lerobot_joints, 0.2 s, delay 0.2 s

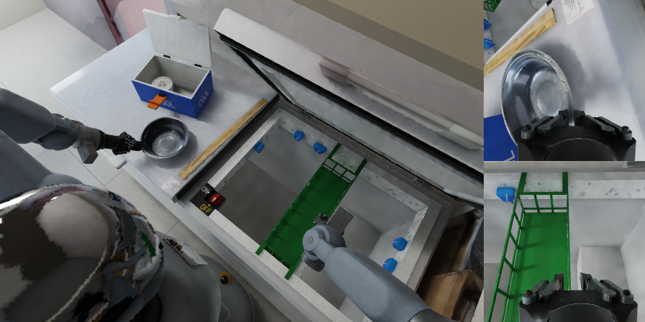R joints -123 -48 60 118 137 10 41, 506 -208 -5, 58 1 -82, 2 -100 0, 24. L joints 57 41 44 -117 9 -17 -29, 269 483 36, 61 -22 -76, -72 26 -65, 9. Camera 117 -136 883, 36 31 -88, 65 -76 0
{"right_j1.pos": -123.3, "right_j2.pos": -47.9, "right_j3.pos": 60.5, "right_j4.pos": 117.9, "right_j5.pos": 137.1, "right_j6.pos": 9.7, "right_j7.pos": 40.7, "right_grip.pos": 23, "left_j1.pos": 57.2, "left_j2.pos": 40.7, "left_j3.pos": 43.6, "left_j4.pos": -117.4, "left_j5.pos": 8.6, "left_j6.pos": -17.1, "left_j7.pos": -28.7, "left_grip.pos": 9}

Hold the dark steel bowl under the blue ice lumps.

{"right_j1.pos": -123.3, "right_j2.pos": -47.9, "right_j3.pos": 60.5, "right_j4.pos": 117.9, "right_j5.pos": 137.1, "right_j6.pos": 9.7, "right_j7.pos": 40.7, "right_grip.pos": 24, "left_j1.pos": 57.2, "left_j2.pos": 41.9, "left_j3.pos": 43.9, "left_j4.pos": -117.9, "left_j5.pos": 8.7, "left_j6.pos": -17.6, "left_j7.pos": -29.0, "left_grip.pos": 0}
